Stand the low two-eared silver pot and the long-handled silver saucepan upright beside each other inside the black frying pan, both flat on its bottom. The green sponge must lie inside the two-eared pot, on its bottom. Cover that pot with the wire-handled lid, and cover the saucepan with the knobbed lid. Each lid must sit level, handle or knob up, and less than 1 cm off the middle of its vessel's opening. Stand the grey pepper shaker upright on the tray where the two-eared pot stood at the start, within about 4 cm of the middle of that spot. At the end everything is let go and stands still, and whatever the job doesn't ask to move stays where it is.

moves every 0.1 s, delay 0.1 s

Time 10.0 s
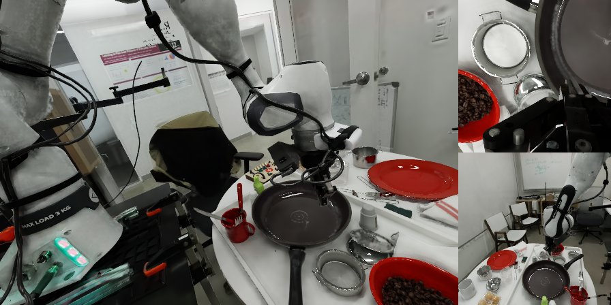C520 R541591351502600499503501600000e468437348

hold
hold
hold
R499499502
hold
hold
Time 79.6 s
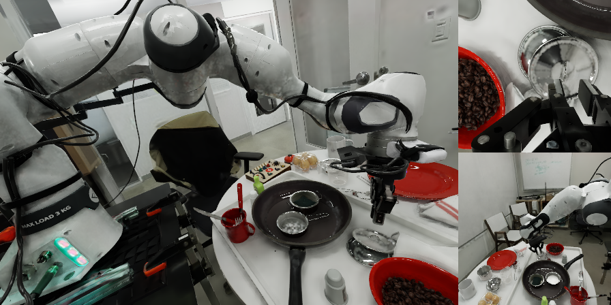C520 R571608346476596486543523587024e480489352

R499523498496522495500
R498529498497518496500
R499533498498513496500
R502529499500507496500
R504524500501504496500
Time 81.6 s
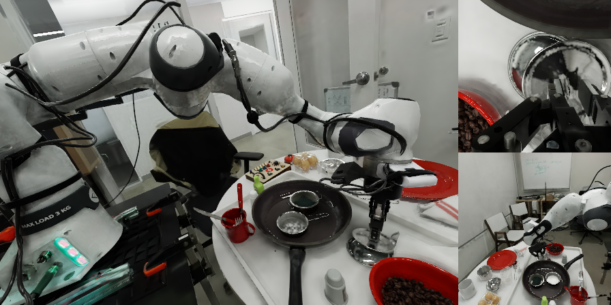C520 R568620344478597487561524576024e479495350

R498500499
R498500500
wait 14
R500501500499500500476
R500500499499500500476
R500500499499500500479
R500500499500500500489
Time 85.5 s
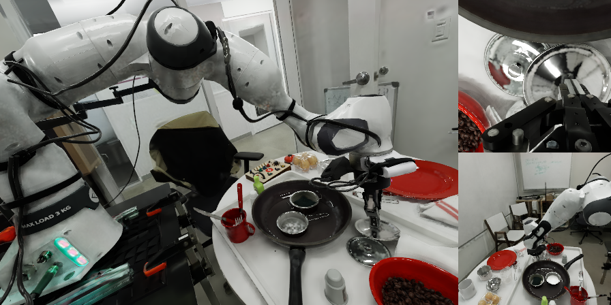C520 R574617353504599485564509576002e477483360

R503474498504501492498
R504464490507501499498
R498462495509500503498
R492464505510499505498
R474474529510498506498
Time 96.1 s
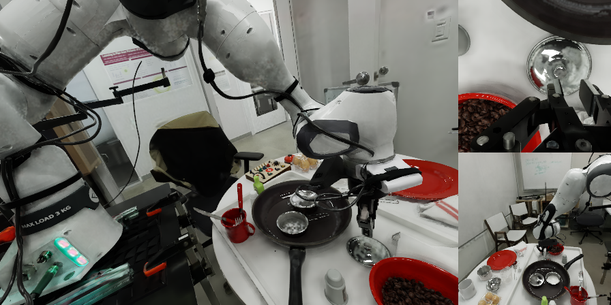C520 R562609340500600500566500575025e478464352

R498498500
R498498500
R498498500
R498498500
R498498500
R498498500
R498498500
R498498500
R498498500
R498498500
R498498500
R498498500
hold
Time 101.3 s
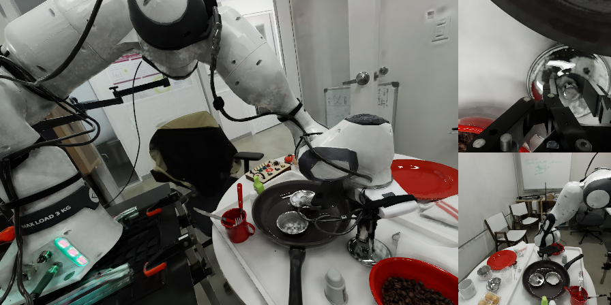C520 R561623340500600500567499575033e480475351

R498497500500500501466
R497497500500500501470
R497497500499500501479
R497497500499500501483
R497497500499500501483
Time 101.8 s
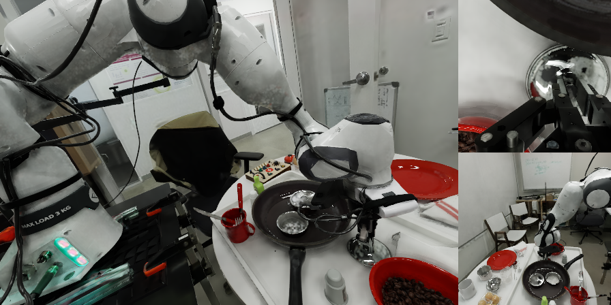C520 R561622340500600501567499575016e480474351

R495491498499500501483
R492484496
R493477493
R495471490
R496467489
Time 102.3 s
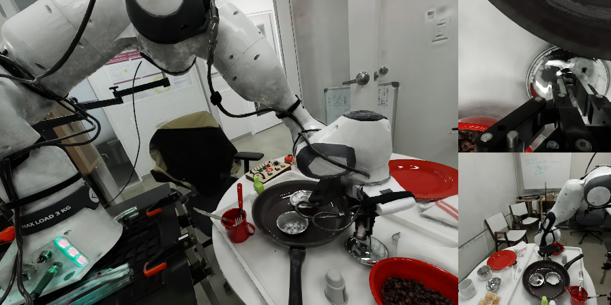C520 R560618340500600501567499575016e479470351

R496466488
R495463490
R494462491
R491465496
R488469501
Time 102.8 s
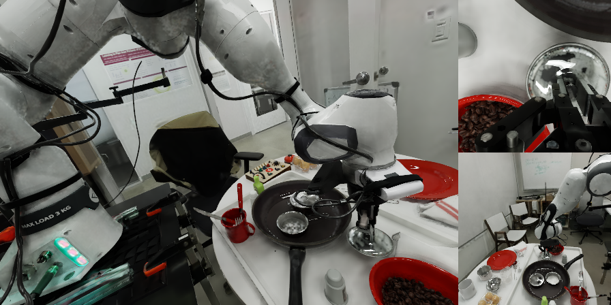C520 R560607337501600501567499574016e478461352

R476479514
R465486526
R452492540
R445495549
R441500553498501498490
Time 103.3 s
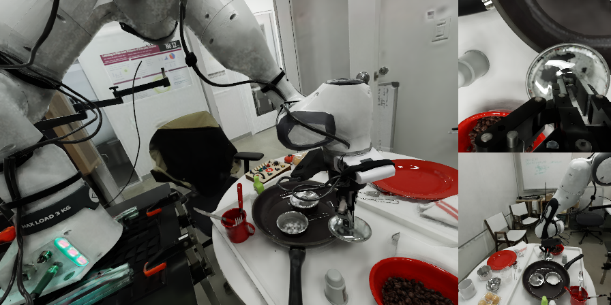C520 R548603348498600501565501576016e473453357

R440502552499502497490
R448505543499503497490
R457506534499504497490
R471504521499504498490
R481502512499504498490
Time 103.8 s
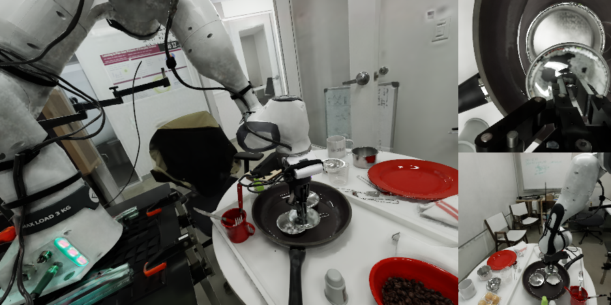C520 R527607366498600501564501577016e467448366

R493499505499504497490
R501497501499504497490
R505496499499504497490
R507495499500504497490
R507495500500504497490
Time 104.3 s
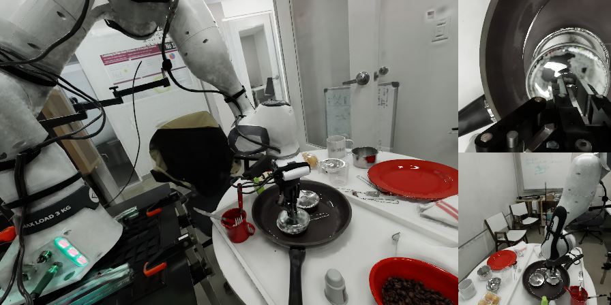C520 R523608367497600500564501577016e466448367

R507496500500504497490
R505497500500503498490
R503498500
hold
hold
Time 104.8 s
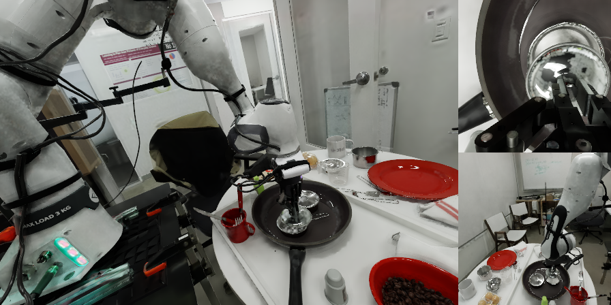C520 R525607367500600500567500575016e465447367

hold
hold
R496505504
R491510509
R490515510
R492520508
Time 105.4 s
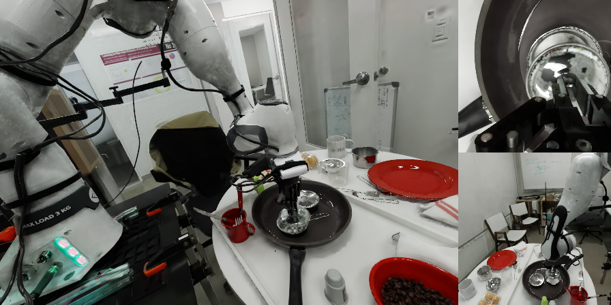C520 R523608370500600501567499575016e466448367

R496522503
R500523499
R503520498
R505517499
R507514500
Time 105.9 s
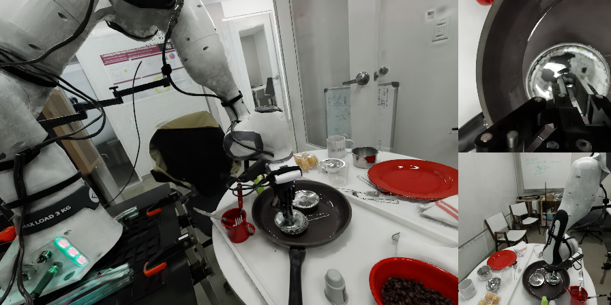C520 R520612370499600500567500575016e466450368

R507512501
R507511502
R507511502
R507511502
R506510501
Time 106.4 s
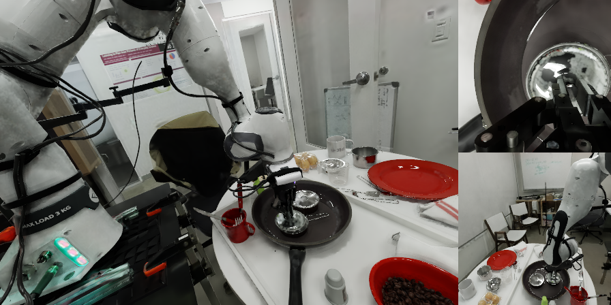C520 R521613370500600501567500574016e467451368

R504508500
R503505500
R502501500
hold
R499501498
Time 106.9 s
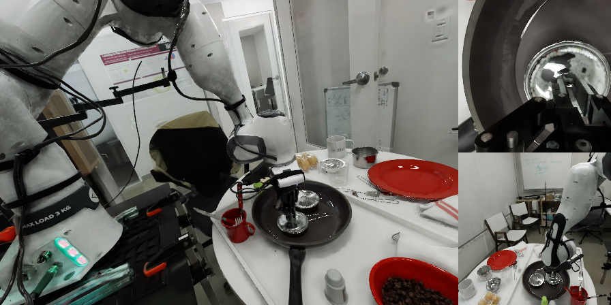C520 R523614371500600501567499574016e468453368

R498501498
R498501498
R498501498
R498501498
R498501498
R498501498499500500519
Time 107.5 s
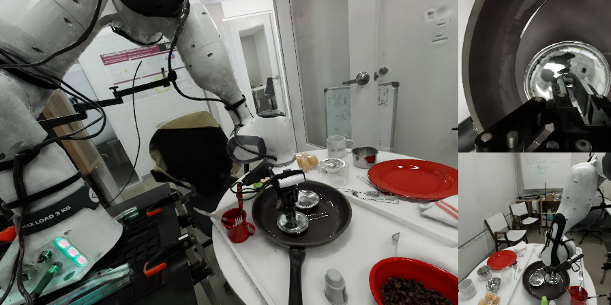C520 R523614371500600501567499574016e468453368

R498501498499500500519
R498501498499500500519
R498500499499500500511
R499500499
hold
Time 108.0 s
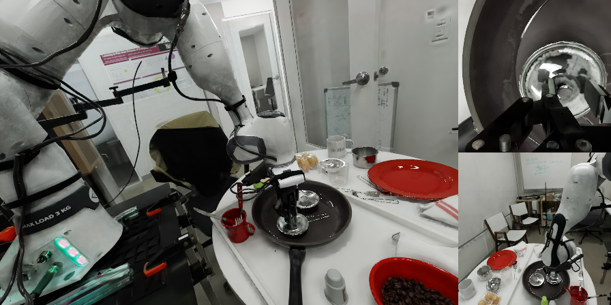C520 R522615370500600500567500575036e467453368

hold
hold
hold
hold
hold
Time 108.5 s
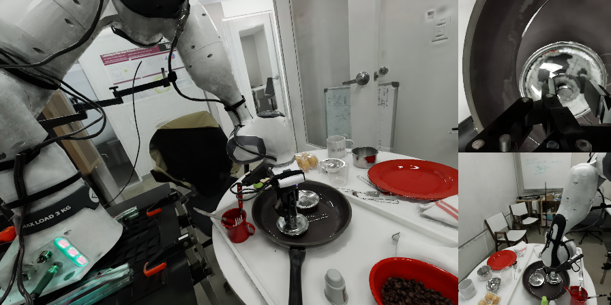C520 R522615370500600500566500575036e467453369

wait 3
R496489498
R493480497
R497459493
R502438492
R507425494
R506421497503500502500
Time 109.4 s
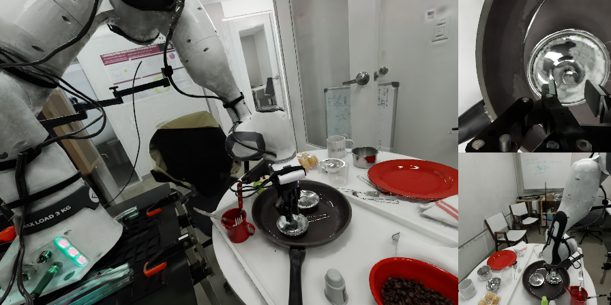C520 R525607366502600497567500575036e464448369

R503433500503500503500
R501448501502500503500
R496466502502500503500
R493480502
R491488503
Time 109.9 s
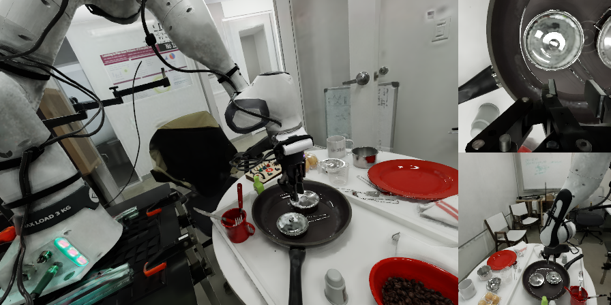C520 R529591365502600500567499575036e458436367

R492490502
R493490503
R494489504
R495489504
R496490503
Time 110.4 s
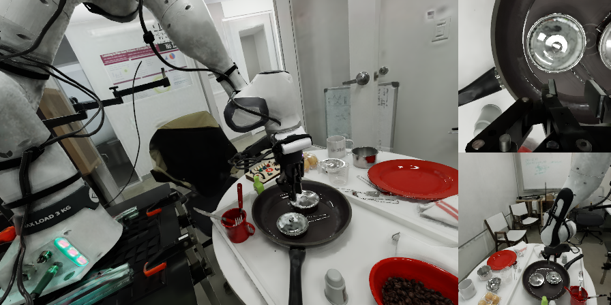C520 R527590366500600500566500575036e458435366

R497493501
R499497500
hold
R501502499
R501503499
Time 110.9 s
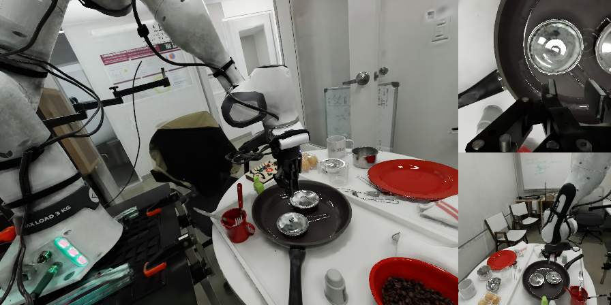C520 R526588366500600501566500575036e457433365

R502503499
R502503499
R502503499
R502503499
R502503499
R502503499
R502503500
R502502500
R503502501
R503501501
R503501502
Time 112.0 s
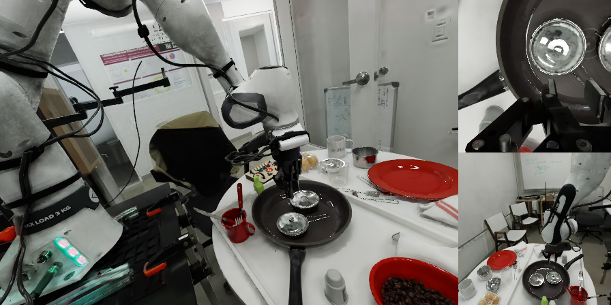C520 R526588366499600500567500575036e457433365

R503500502
R502500501
hold
hold
hold
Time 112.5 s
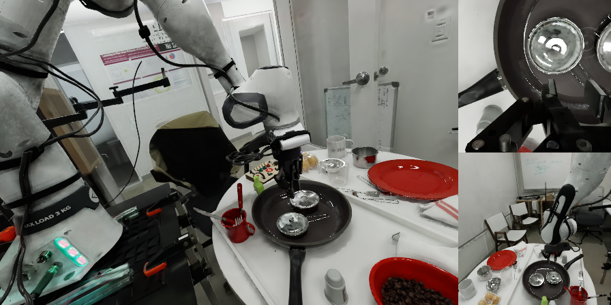C520 R527588366500600500567500575036e457433365

hold
hold
hold
hold
hold
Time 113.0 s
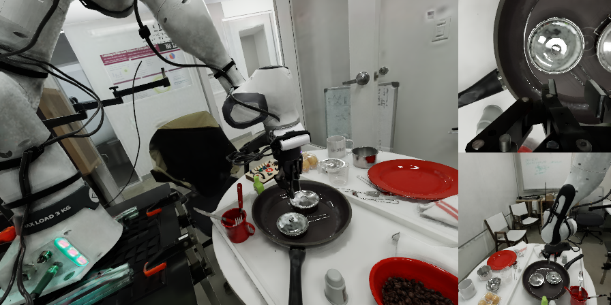C520 R527588366499600500567500575036e457433365

hold
hold
hold
hold
hold
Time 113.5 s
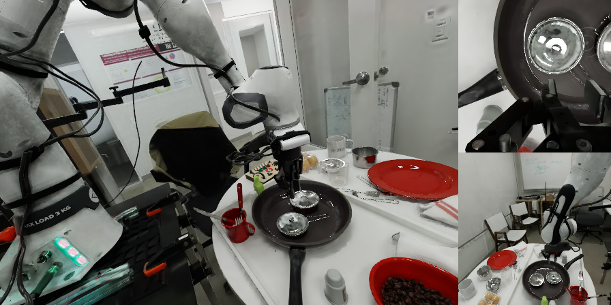C520 R527588366499600500567500575036e457433365

done
